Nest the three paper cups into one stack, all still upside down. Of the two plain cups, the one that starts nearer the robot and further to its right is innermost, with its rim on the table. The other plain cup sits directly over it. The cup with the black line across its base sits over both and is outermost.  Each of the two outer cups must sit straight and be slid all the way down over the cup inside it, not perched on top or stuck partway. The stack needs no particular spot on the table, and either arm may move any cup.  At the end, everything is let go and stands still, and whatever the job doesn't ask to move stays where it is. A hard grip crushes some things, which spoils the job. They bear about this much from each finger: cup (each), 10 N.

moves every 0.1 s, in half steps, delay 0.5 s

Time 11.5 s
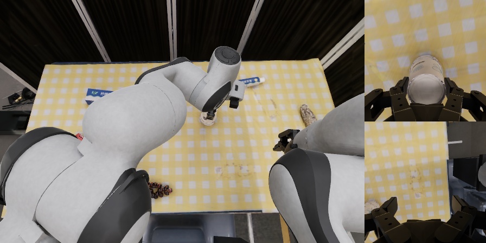C569 R572639270499600496493496400085e562552154 L537692335500600499479499402056e471575252

L500506502
hold
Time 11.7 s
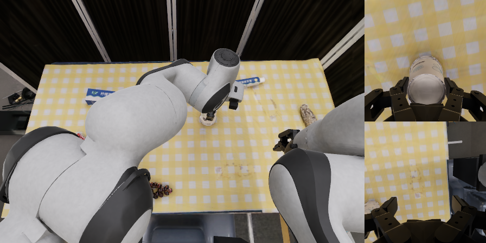C569 R572639270499600496493496400085e562552154 L537694335500600499479499402056e471576252

hold
hold
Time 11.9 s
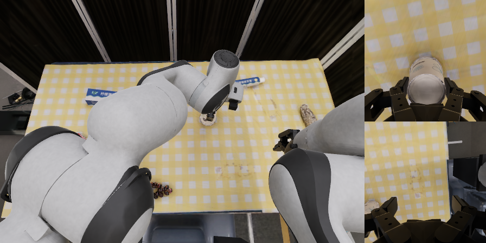C569 R572639270499600496493496400085e562552154 L537695335500600499479499402056e472576253

hold
hold
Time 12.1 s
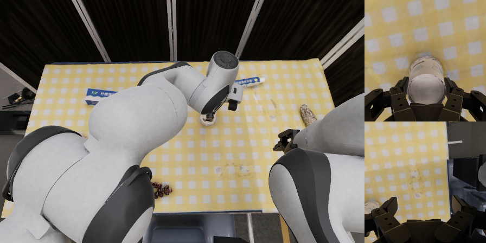C569 R572639270499600496493496400085e562552154 L537696335500600499479499402056e472577253

hold
L500500500500500500519
L500498500500500500519
L500494500500500500517
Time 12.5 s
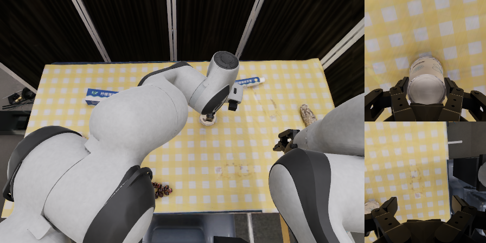C569 R572639270499600496493496400085e562552154 L537696335500600499479499402056e472577253

L500490500500500500508
L498466498
L497444496
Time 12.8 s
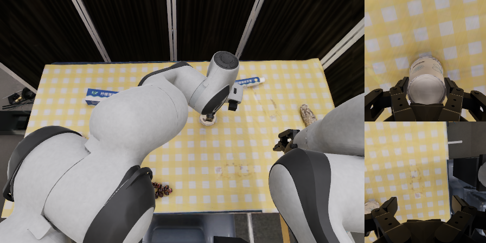C569 R572639270499600496493496400085e562552154 L537696335500600499479499402057e472577253

L480420492
L461418487
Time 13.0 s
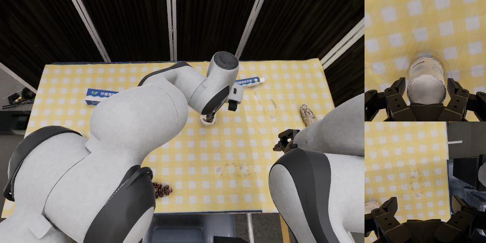C569 R572639270499600496493496400085e562552154 L537696335500600499479499402071e472577253

L437452482
L431482479
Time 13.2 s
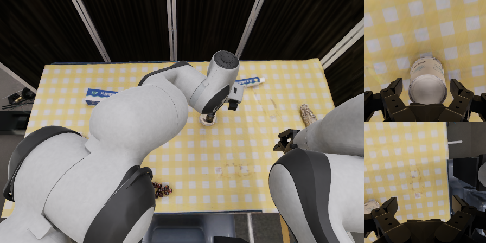C569 R572639270499600496493496400085e562552154 L537695336500600500479500402075e472576253

L437502478
L437498482
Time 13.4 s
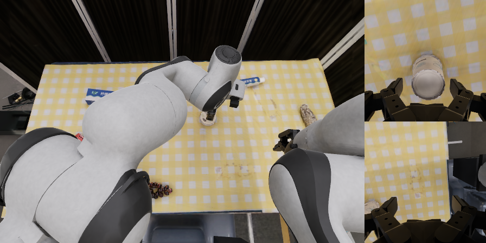C569 R572639270499600496493496400085e562552154 L537689336500600500479500402075e470573251

L433496481
L433500481
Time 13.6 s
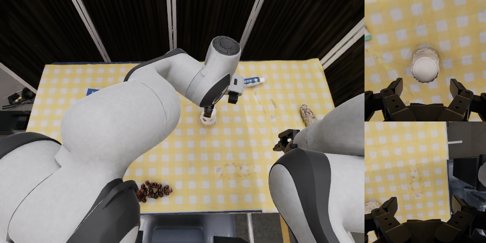C569 R572639270499600496493496400085e562552154 L533682335499600500479500402075e468570248

L435504482
L435502482
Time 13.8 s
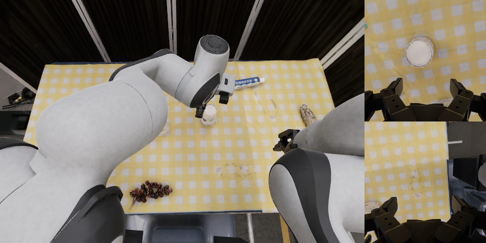C569 R572639270499600496493496400085e562552154 L524680333499600499479499402075e464565245

L435500480
L435510480
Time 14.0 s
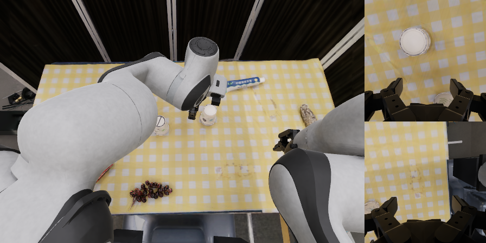C569 R572639270499600496493496400085e562552154 L518680332499600499479499402075e461562243

L444516483
L453518487
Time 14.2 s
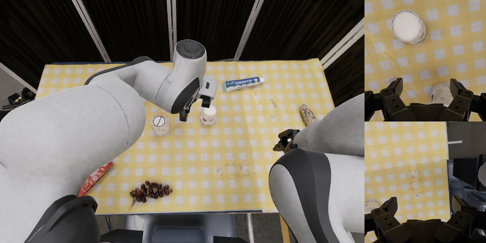C569 R572639270499600496493496400085e562552154 L510681330499600499479499402075e458560240

L465510489
L474508491
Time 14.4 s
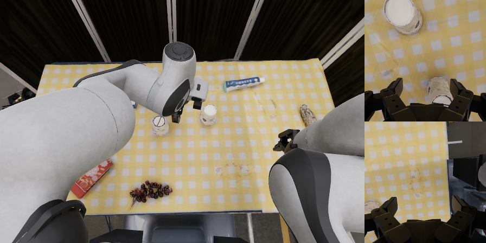C569 R572639270499600496493496400085e562552154 L503681329499600499479499402075e456558238

L480512490
L482512493
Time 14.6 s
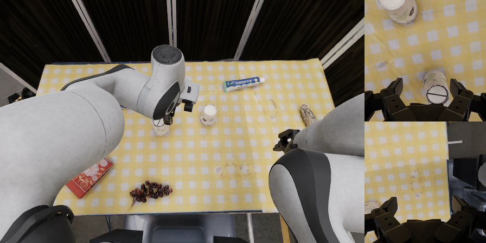C569 R572639270499600496493496400085e562552154 L497682327499600499479499402075e454557237

L485510495
L487508496
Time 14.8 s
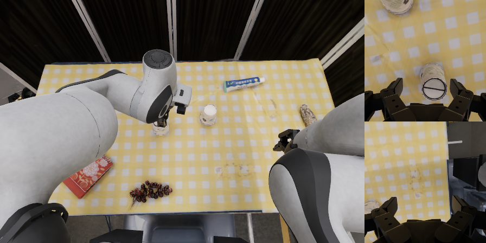C569 R572639270499600496493496400085e562552154 L492685327500600499479499402075e453556236

L489508494
L489508496
